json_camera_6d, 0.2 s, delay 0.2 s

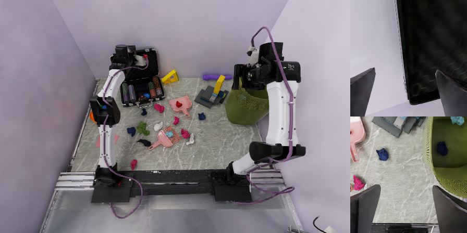R 304 -136 682, -3 -16 99, 100 1 3, 75. L -313 -390 938, -2 -63 78, 1 78 63, 88. Camera 858, 2 -52 -86
{"right": {"position": [0.304, -0.136, 0.682], "rotation": [0.013, -0.987, -0.157, 0.999, 0.008, 0.033], "gripper": 0.075}, "left": {"position": [-0.313, -0.390, 0.938], "rotation": [1.000, -0.020, 0.010, 0.009, 0.775, 0.632], "gripper": 0.088}}

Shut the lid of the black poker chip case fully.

{"right": {"position": [0.257, -0.097, 0.675], "rotation": [-0.013, -0.992, -0.123, 0.999, -0.018, 0.034], "gripper": 0.076}, "left": {"position": [-0.315, -0.394, 0.951], "rotation": [1.000, 0.007, 0.004, -0.008, 0.778, 0.628], "gripper": 0.088}}
